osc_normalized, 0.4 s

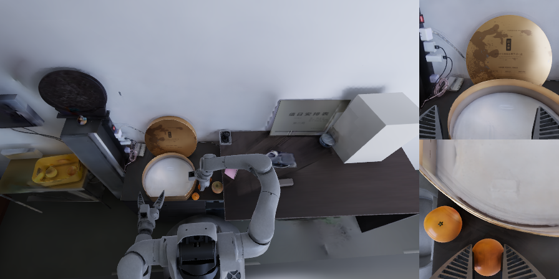R 431 -10 29, 0 14 -99, 100 0 0, 35. L 340 261 220, 93 0 -36, 0 -100 -2, 119. Camera -110 -36 1457, 53 -3 -84, -6 -100 0

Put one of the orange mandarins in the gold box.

[0.004, 0.021, 0.470, 0.001, 0.011, -0.048, 0.47, 0.000, 0.000, 0.000, 0.000, 0.000, 0.000, -0.98]
